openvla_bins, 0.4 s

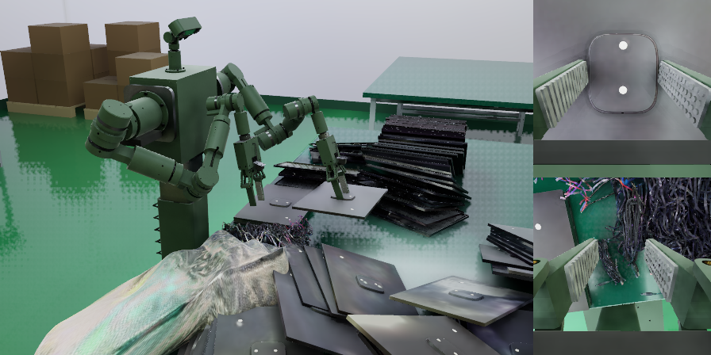R -34 76 1885, 18 95 24, -47 30 -83, 47. L 274 61 1956, 32 94 9, -39 22 -89, 71. Camera 871, 0 -94 -34

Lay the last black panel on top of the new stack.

128 128 128 128 128 128 149 113 130 144 135 129 124 166
